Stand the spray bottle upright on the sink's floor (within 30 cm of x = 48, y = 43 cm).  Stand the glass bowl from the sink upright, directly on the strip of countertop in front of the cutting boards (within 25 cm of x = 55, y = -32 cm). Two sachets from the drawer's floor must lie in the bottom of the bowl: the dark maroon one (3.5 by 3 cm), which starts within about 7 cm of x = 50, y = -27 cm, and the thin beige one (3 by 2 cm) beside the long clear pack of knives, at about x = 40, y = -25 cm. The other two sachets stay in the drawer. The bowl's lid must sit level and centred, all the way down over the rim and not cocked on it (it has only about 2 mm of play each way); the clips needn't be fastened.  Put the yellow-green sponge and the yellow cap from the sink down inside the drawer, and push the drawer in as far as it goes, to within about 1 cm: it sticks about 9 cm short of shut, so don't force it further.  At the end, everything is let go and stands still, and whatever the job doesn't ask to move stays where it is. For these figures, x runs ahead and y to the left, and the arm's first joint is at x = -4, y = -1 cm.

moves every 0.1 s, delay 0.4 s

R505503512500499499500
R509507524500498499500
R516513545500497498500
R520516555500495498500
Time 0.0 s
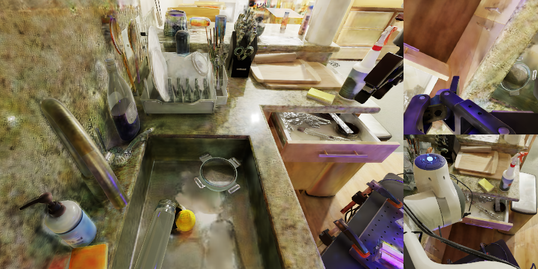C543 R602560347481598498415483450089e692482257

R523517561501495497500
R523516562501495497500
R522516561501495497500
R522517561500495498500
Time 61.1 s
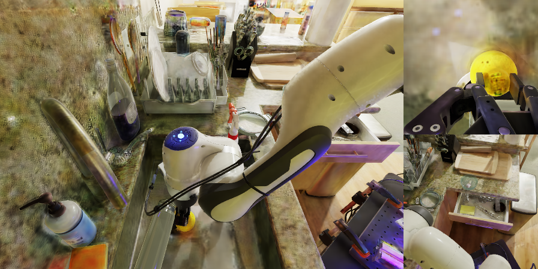C543 R496654320500600499484500401036e596523315

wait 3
R504488500
R508475500
R518452501
R526438501500502500490
R538439505500505500490
R545446507500507500490
R553457511499510500490
R556461513499512500490
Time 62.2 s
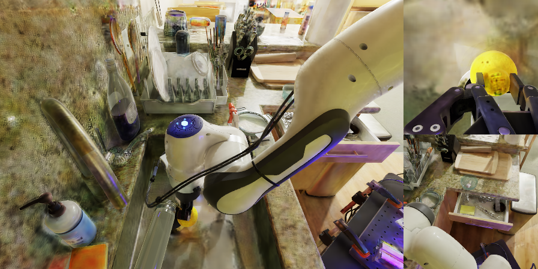C543 R500642321500600500483500401036e601514314

R560467516500513500490
R561469517500514501490
R562474519500514501490
R562478522500513501490
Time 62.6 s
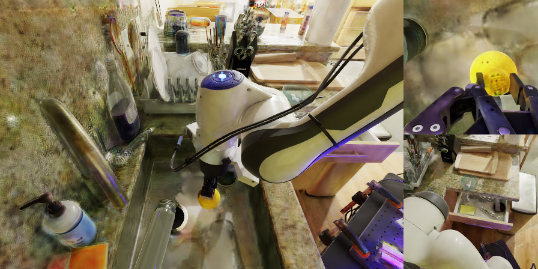C543 R517621325501600500471500404036e617493311

R561485526500513500490
R561488528500514501490
R560493531500514501490
R560496532501513501490
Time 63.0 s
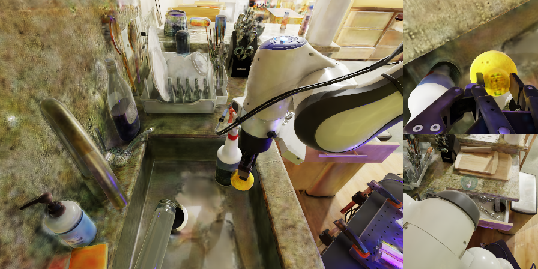C543 R542610334500600499452500412036e636479305

R559501535501513500490
R557504536500513500490
R556505536500513500490
R556504536500512501490
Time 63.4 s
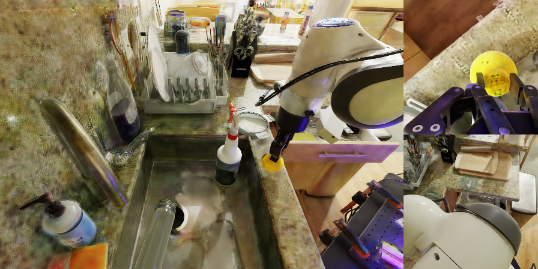C543 R566606346500600499435500424036e650474298

R556504535501512501490
R557504535501513500490
R556505535500513500490
R556505536500512500490
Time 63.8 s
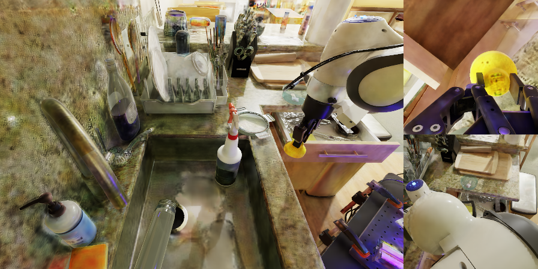C543 R589608362500600499421500438036e657472296

R556506537500512500490
R555506537501513500490
R554505536500513500490
R555505536500512500490
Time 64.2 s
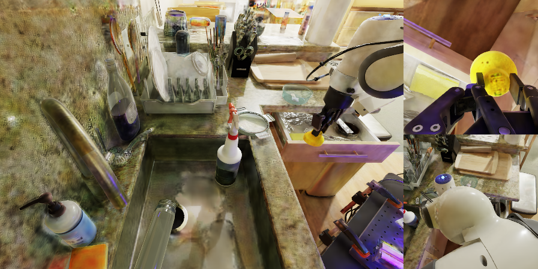C543 R612610377500600499411500455036e661472298

R551508535500512500490
R546510532500511500490
R534520524500508500490
R526528518500506500490
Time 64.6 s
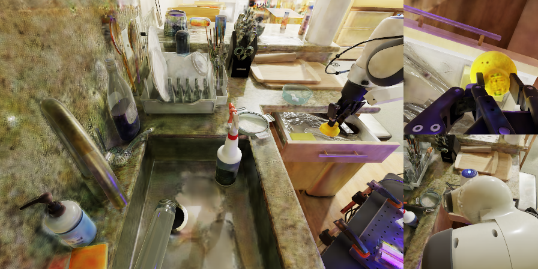C543 R636612393500600500404500473036e662473305

R513543509500504500490
R507552505
R500549502
R499541502
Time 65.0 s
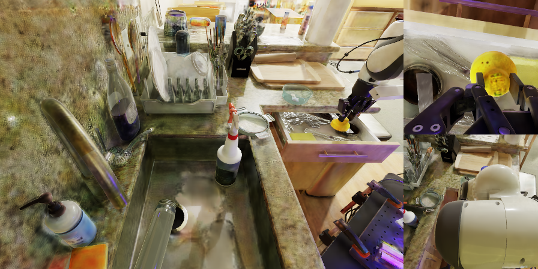C543 R654619405500600500401500487036e661477317

R499523501
R500515500
R499506500
R499504500
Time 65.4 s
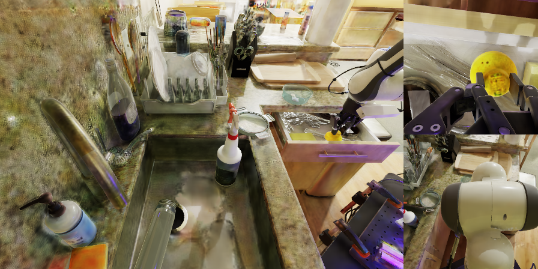C543 R656639407501600499401501490036e657485333

R499501500501500501518
R500499500501500501518
R500498499500500501518
R500498499500500500511
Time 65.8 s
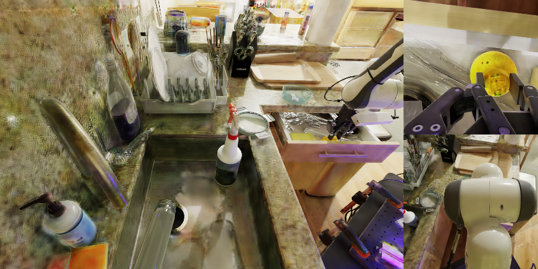C543 R656645407501600499401501490036e656489338

R499498499
R499498499
R500498499
hold
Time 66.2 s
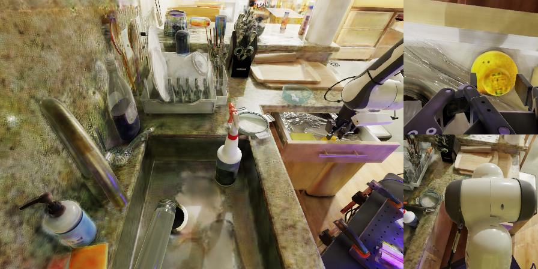C543 R656646407500600500401500489052e656489339

hold
hold
hold
hold
